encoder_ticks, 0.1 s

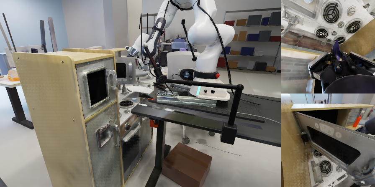R joints -49 33 38 -140 -31 193 -19, 583 23 257, 49 29 -82, -50 86 1, 25. Camera -58 940 523, 43 -83 -36, -89 -46 -1
1491,2420,2480,450,1690,4246,1836,25

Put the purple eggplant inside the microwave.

1414,2473,2563,482,1649,4335,1827,0
